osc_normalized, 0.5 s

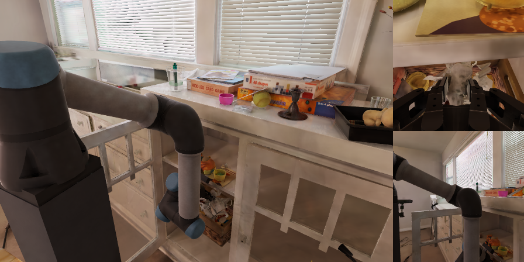R 631 -93 -487, 70 -25 -67, -34 -94 0, 29. Camera -224 -439 271, 82 40 -41, 44 -90 0

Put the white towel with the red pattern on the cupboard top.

[-0.004, 0.002, 0.026, 0.000, 0.000, 0.000, 1.00]
